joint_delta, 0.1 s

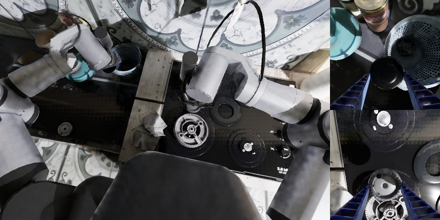R joints -98 -47 71 -100 -90 88 -14, 385 -69 180, 16 0 -99, 1 -100 0, 64. L joints -71 69 -59 -88 65 78 19, 514 339 142, 38 22 -90, 51 -86 0, 67. Camera 139 -1 800, 31 6 -95, 19 -98 0

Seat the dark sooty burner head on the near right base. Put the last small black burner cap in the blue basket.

R507480499474500498510483 L461425489602480506513483
